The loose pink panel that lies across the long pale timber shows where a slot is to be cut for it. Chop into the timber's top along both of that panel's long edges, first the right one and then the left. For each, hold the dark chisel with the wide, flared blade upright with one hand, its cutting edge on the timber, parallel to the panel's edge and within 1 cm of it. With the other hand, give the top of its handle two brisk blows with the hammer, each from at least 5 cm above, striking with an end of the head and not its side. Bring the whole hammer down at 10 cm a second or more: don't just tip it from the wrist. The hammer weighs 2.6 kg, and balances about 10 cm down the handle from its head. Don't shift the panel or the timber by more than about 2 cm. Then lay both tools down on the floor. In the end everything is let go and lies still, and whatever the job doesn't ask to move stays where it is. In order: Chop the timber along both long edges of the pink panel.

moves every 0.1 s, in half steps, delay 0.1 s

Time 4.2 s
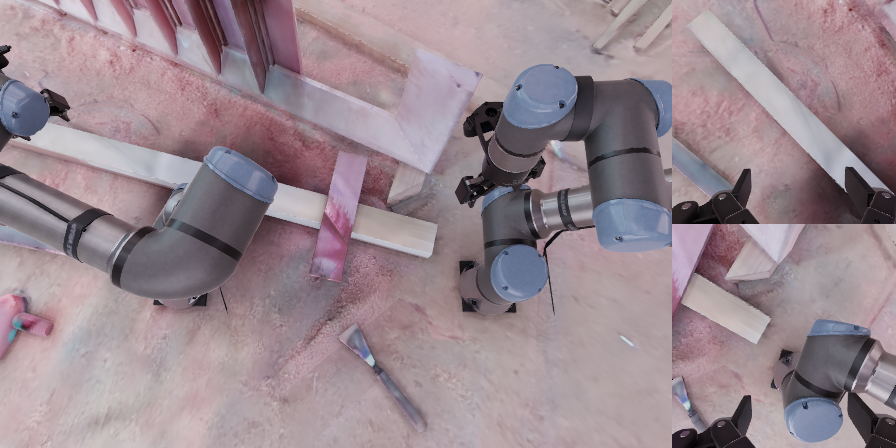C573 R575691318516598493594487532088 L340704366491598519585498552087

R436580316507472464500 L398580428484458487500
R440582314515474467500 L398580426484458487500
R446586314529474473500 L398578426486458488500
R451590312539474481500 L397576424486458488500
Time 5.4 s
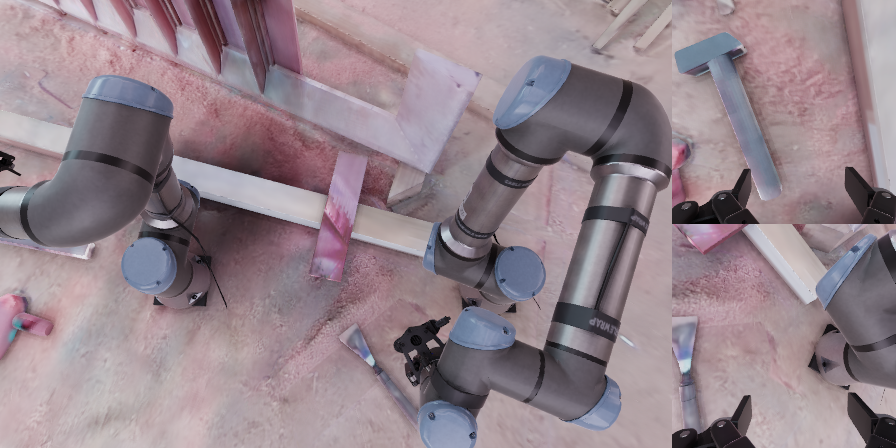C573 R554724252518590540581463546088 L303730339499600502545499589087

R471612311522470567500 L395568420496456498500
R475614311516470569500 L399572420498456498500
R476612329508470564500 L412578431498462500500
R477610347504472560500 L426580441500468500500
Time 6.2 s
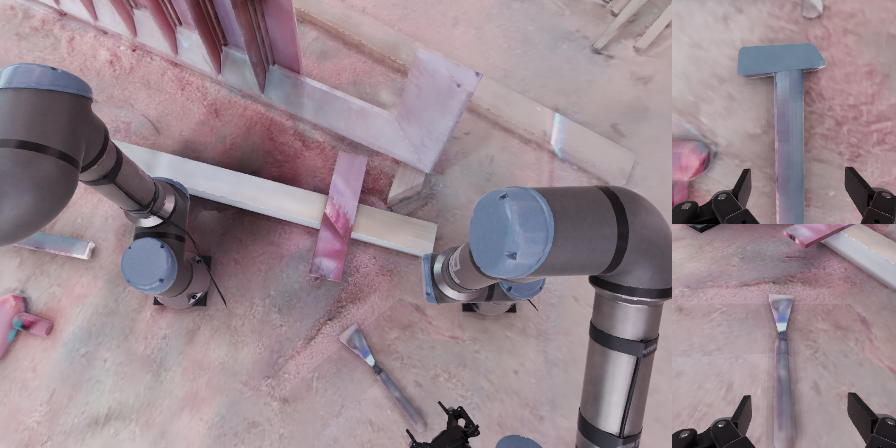C573 R547750214466580549579496561088 L283746323500600500517500598087

R494520492500496508500 L496518496
R498510496 L498510498
R498506498 L500504498
L500504500
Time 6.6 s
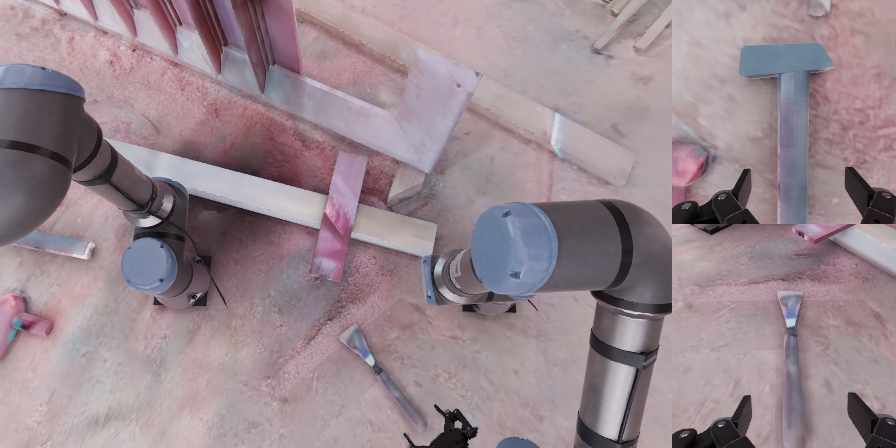C573 R546753213461579548578500563088 L282749323500600500516500599087

hold
hold
hold
hold
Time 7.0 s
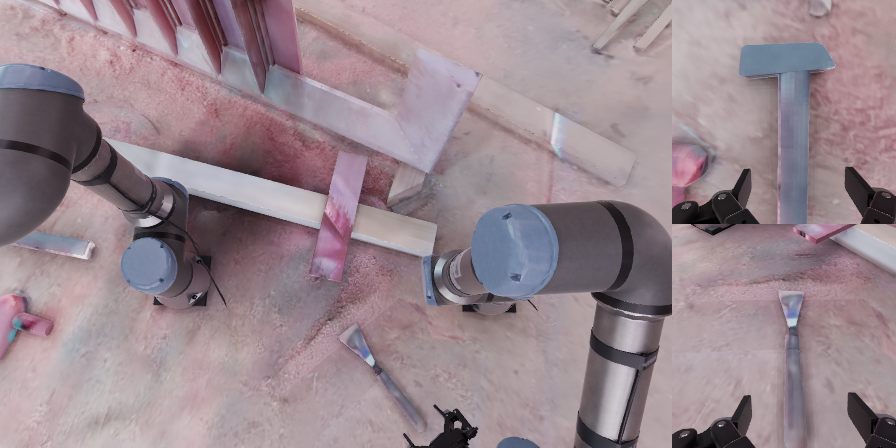C573 R546754212461578548578500563088 L282749323500600500516500599087

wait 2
R494514510500502498487 L500516500
R485530518500502498487 L502534500500500502500
R473556533500502498482 L502562500500500504500
R462576545500502498482 L502586500500502506500
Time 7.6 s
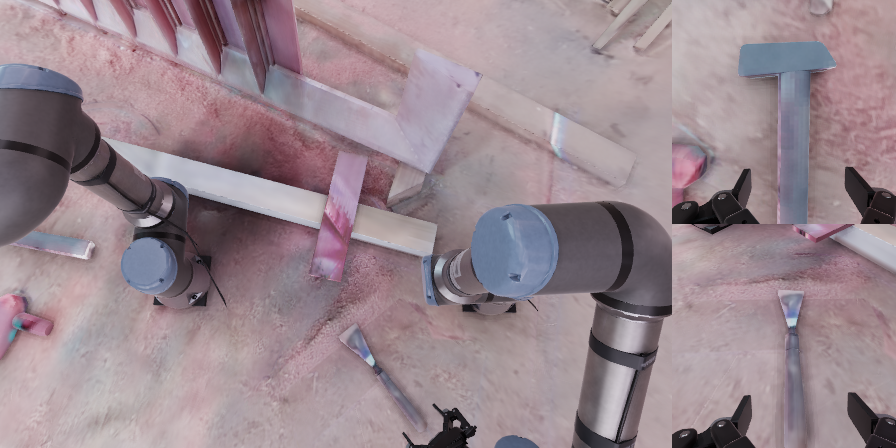C573 R545754213461579548578500563088 L282750323500600500516500599087

R456590553500502500486 L500602500500502508493
R452598558500502500490 L500612502502502508493
R454590554500502500489 L500604502502502506489
R460582551500502500490 L500594502502502504489
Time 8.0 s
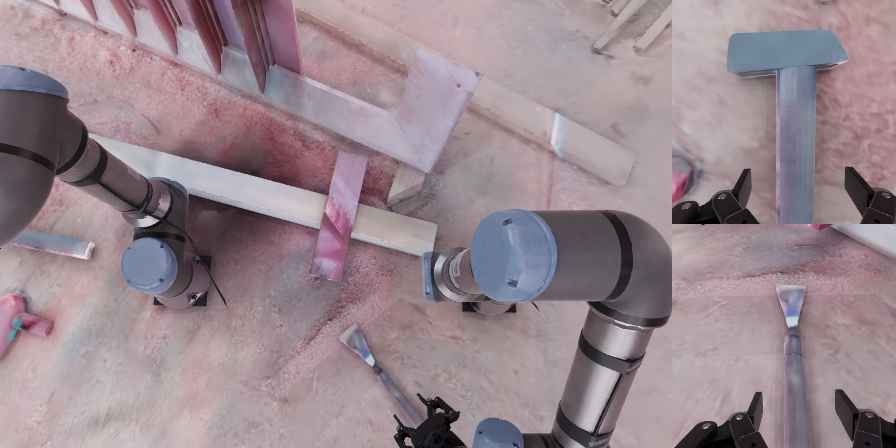C573 R540765219462579548578500562068 L282762323497600500517500599084

R469564541500502500489 L500574500500502502493
R475550531500500500490 L498558500500500500493
R481534523500500500488 L498540500500500500493
R487524516500500500490 L498528500500500500494
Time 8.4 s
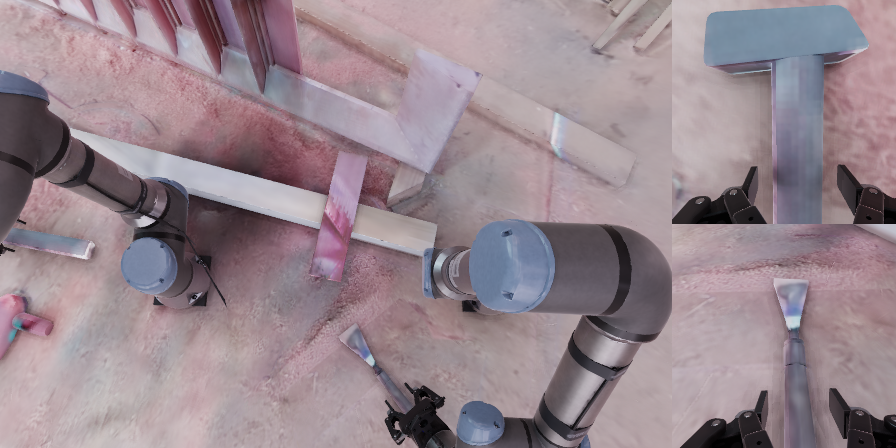C573 R536773224462579549579499562060 L282771323496600501517500599076

R492514510500500500479 L500516500500500500484
R496506506500500500481 L500508500500500500484
R496502504500500500460 L500500500500500500460
R498500502500500500460 L500496500500500500460
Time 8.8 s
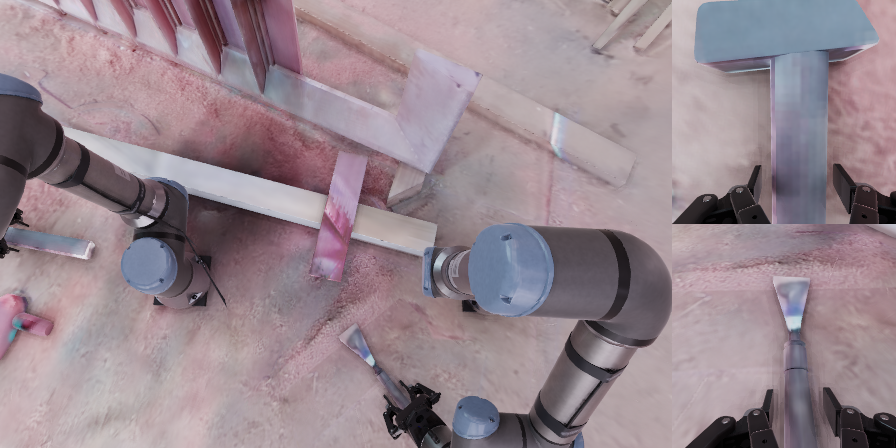C573 R535776225462579549579499562045 L282775323496600501517500599064

R498500502500500500461 L500496500500500500460
R500498500500500500465 L500496500500500500460
R500498500500500500476 L500496500500500500460
R500498500500500500475 L500496500500500500460
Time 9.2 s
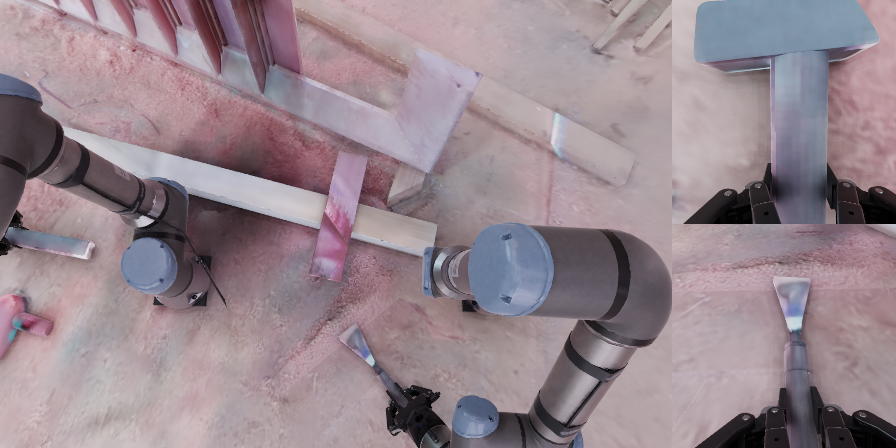C573 R535776226462579549578499562025 L282775323496600501517500599047

R500498500500500500475 L500496500500500500460
L500496500
L498496500
L498496500
R498486500498502500490 L504478504
R498472500 L510458508
R490448500492508504490 L537432529498498496490
